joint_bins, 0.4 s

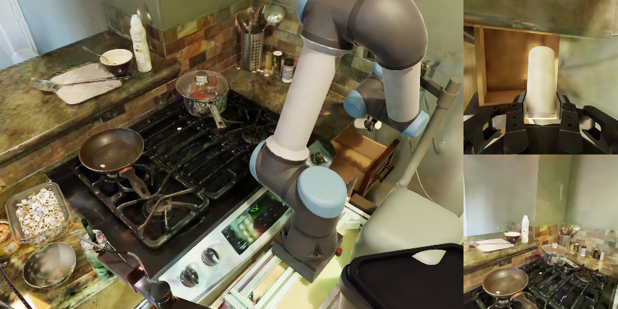R joints -277 -74 129 -165 -86 261, 533 91 267, 34 3 -94, 94 5 34, 36. Camera -534 -210 1052, 52 50 -69, 69 -72 0

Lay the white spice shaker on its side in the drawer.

106 195 123 70 187 139 69
